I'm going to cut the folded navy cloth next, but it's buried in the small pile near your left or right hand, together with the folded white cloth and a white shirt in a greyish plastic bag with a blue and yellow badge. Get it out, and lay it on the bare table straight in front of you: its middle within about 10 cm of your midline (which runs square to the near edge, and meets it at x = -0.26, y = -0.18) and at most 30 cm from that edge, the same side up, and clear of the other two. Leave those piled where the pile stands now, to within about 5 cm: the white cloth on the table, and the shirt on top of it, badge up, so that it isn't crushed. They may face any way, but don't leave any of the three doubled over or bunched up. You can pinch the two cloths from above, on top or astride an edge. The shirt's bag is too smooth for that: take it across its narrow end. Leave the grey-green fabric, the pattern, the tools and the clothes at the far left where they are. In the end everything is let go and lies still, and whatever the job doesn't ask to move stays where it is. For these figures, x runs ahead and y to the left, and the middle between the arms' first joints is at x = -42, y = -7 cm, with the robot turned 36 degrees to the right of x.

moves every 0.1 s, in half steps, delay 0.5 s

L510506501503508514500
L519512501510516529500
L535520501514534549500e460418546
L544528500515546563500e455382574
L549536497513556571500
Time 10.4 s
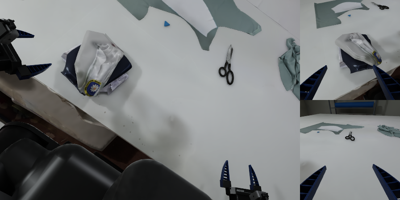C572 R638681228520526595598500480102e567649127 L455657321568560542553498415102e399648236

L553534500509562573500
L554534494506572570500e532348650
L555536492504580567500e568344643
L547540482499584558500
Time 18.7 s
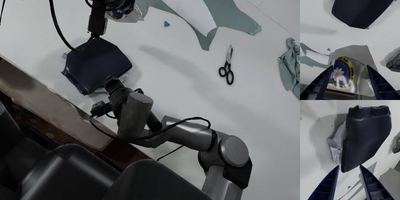C572 R512688308483581556439447559045e582625241 L508639354517593532403509525075e440573297

hold
hold
hold
hold
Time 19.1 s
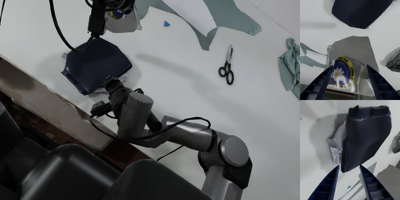C572 R512688308483581556439447559045e582625241 L508639354517593532403509525075e440573297

hold
hold
hold
hold
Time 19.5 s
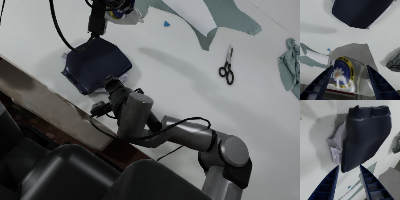C572 R512688308483581556439447559045e582625241 L508639354517593532403509525075e440573297

hold
hold
hold
hold
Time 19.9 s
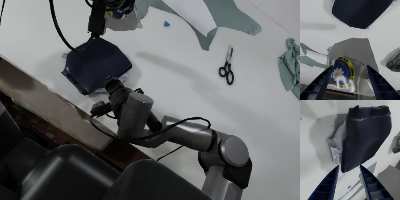C572 R512688308483581556439447559045e582625241 L508639354517593532403509525075e440573297

hold
hold
hold
hold
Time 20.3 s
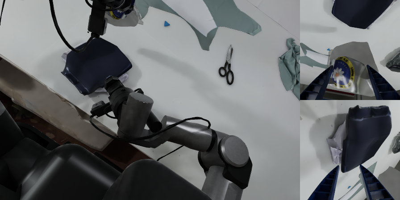C572 R512688308483581556439447559045e582625241 L508639354517593532403509525075e440573297

hold
hold
hold
hold
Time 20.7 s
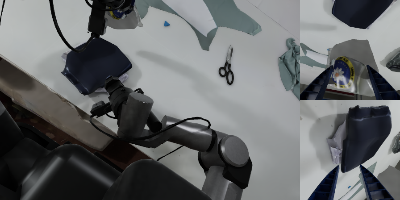C572 R512688308483581556439447559045e582625241 L508639354517593532403509525075e440573297

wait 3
R494516506
R490530510
R481548515
R478558522
R482554517499502498500e467520510
R488544516e473514509
R490532515
R494526513
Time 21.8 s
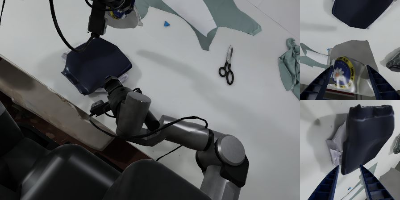C572 R511692310483581556440447559045e580627241 L508639354517593532403509525075e440573297

R495518503500498500460
R496510498498498501460
R502512492496500498470
R502512487495502499486
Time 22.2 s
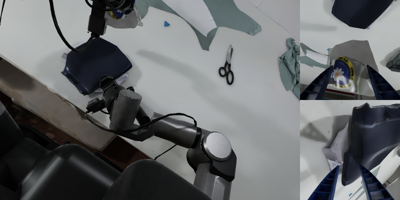C572 R508702314484581556440447560045e575631243 L508639354517593532403509525075e440573297

R500510488496500500490
R499508489496500500490
R500506491497500499491
R500498491
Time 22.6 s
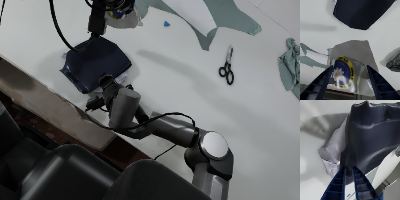C572 R507702316484580557439446558013e574632243 L508639354517593532403509525075e440573297

R498488492
R497490495
R496494498
R497496499
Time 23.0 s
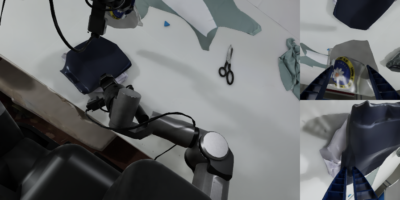C572 R507703316484581557439447559011e574632243 L508639354517593532403509525074e440573297

R497496499
R497498499
hold
hold
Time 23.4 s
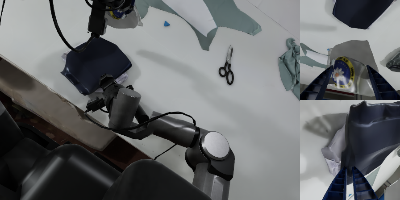C572 R508702315485582556439448560010e574631243 L508639354517593532403509525074e440573297

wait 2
R516490488497500499491
R536482475
R564484463490502494491
R583492452481502490491
R589496454479502487491
R591502457479504487491
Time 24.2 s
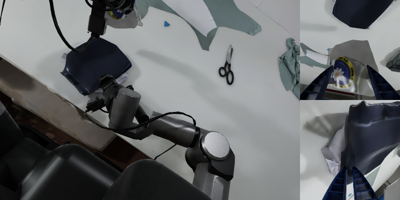C572 R508701314484582555439448560010e575630243 L508639354517593532403509525074e440573297

R588510457480502489491
R590514456480502489491
R590520456481504490491
R591524453483504491491
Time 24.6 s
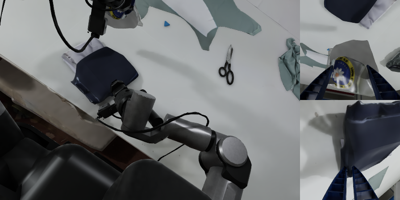C572 R520700305488588546437457565010e584626240 L508639354517593532403509525074e440573297

R591528450483502491491e540480466
R589528449484502493491e539478464
R589524454487502494491
R590524451488502495491
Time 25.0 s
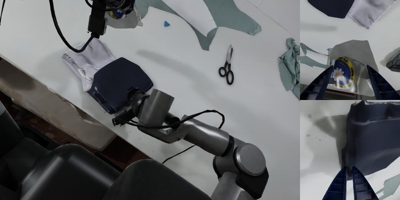C572 R537702295495595532435472571010e592621235 L508639354517593532403509525074e440573297

R589526447486502496491
R589526447486504496491
R574524456489504497491
R561522461491504496491
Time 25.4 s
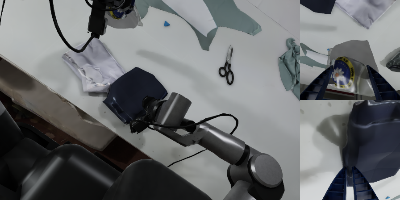C572 R554706286500598522434484573010e600618228 L508639354517593532403509525074e440573297

R538516474494504497491
R522512483496504498491
R513508490
R511508491
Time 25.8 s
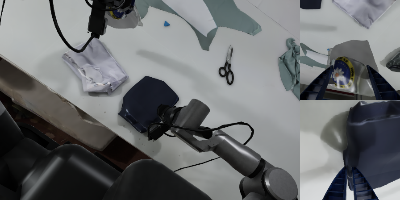C572 R569710277501599515434490574010e607616219 L508639354517593532403509525074e440573297

R511508491
R511508491
R509506492
R509506492
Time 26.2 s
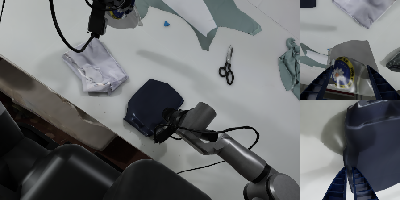C572 R574711274502599513434492575010e609616216 L508639354517593532403509525074e440573297

R509506492
R509506492
R509506492
R509506492
R509506492
R508506493
R508506493
R508506493
R508506493
R508506493
R508506493
R508506493
R508506493
R508506493496502498532 L491510505496484498490
R508506493496502498532 L482520508494468497490
R503504498500500500524 L473530513495460499490
R493500508504498502507 L468532513495456499490
R491500508 L468534513496454498490
R491498508 L468534513496454498490
R491476508503498501507 L468534513496456498490
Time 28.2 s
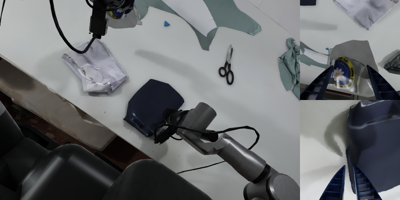C572 R576712272504599510435494576026e609616216 L507640355515594532402510517074e441573297

R491456508503498501507 L467534514498454497490
R499426505503498501512 L468534513501454497490
R509408500503498501509 L467536512499454498490
R542418476507498496506 L481540490497458499490
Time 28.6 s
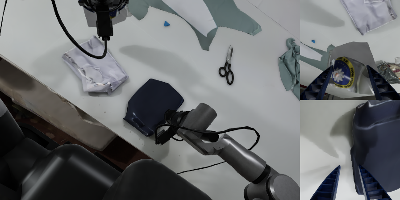C572 R577712272504599510435495576040e610615215 L501646357507594532402513483074e442574298

R568436450508500493500 L493544472496462498490
R582450430501500495500 L514540448495482499490
R582452430498500497500e519450400 L523532436491496500490
R584454429496502500500e511452402 L532526431491500500490
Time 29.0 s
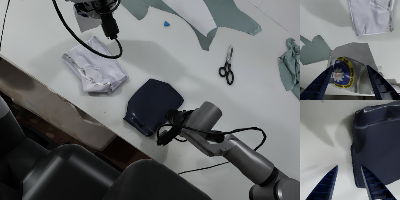C572 R577703270504600509435496576052e611610213 L495653360499595532414515451074e444574299

R585454431493500504500 L535524432493502500490
R579458437490502506500 L535528432492502498490
R576460443490502506500 L534530430490500499490
R557468463493502504500 L532540431488500500490
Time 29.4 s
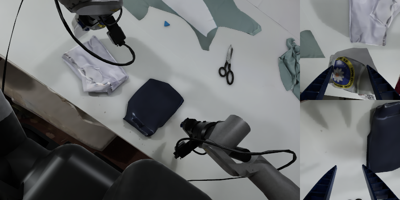C572 R590691259507599510435497576056e616601197 L495661353493596528427514433074e447574300

R542476476497502502500 L532550431487502498490
R518488492 L529560433485502497490
R506494503 L525566435483500498490
R500496507 L522574441485498497490
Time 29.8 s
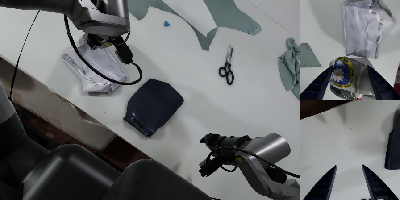C572 R607683243503600501434501575056e617594180 L502667339494597522427511433074e451573300

R500496507 L520580447485500497490
R500496507 L515584454487502498490
R500496507 L512586461490500499490
R499498505 L505580469493500500490
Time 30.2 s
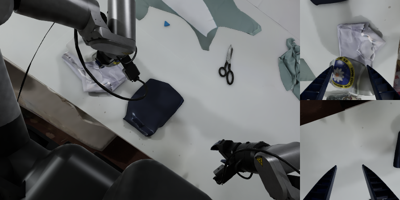C572 R614680237502600498435503576056e616592175 L509677325497599513427507432074e457575301

R498498504e498488504 L501574478493498500490e520550519
Re496486505 L499560487495498499490e510546517
L500550488
L499526494498500501529
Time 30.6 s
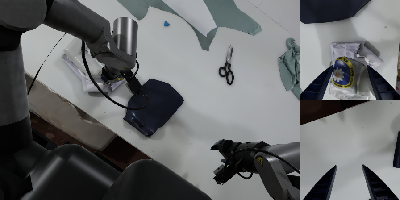C572 R614680238502600498435503576056e616592175 L514693315500600505427503432074e464581305

L496510498498500501529
L497502499498500501524
L497502499498498501506
hold
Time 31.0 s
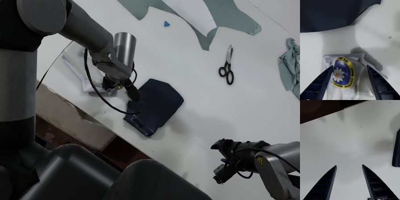C572 R614679238502600499435502576056e616590175 L515705312501600501427501432074e468589307

L497502499
hold
L498480501
L498458501
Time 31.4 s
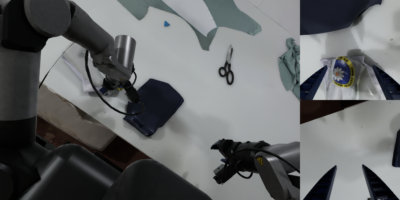C572 R614679238502600499435502576056e616590175 L516708311501600500426501432101e470591308

L501428502
L499412503
L467420523507502496500
L434436542513502495500
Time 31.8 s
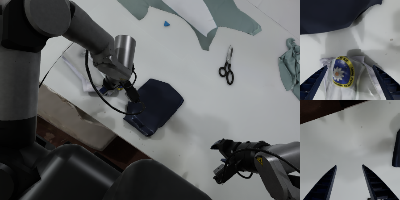C572 R613679238502600499435502576056e616590175 L515708311500600500427500432101e469590308

L408456553516500496500
L403464556516500496500e373506476
L397468557512498498500e375520470
Re498488504 L400468555510498497500
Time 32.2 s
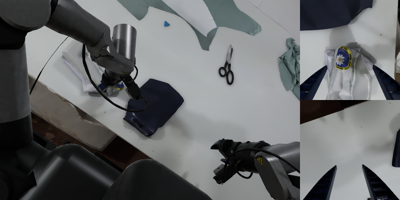C572 R613679238502600499435502576056e616590175 L513694312500600500427500432101e461584306

Re498488504 L398468556509498500500
L398468556507498500500
L400466559
L400466559504498502500
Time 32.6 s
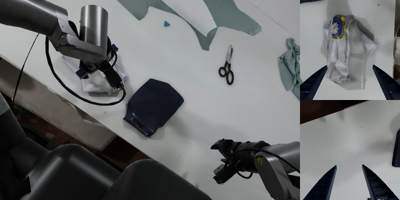C572 R613679238502600499435502576056e616590175 L494685323503599511427510433101e438582301

L407470555502496503500
L414472551501498502500
L437478538501498502500
L458484527
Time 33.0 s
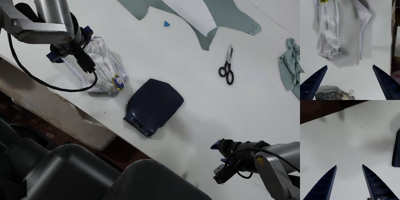C572 R613679238502600499434502576056e615589175 L473678335503599516426513434101e418588293

L482490513
L496496505
hold
hold
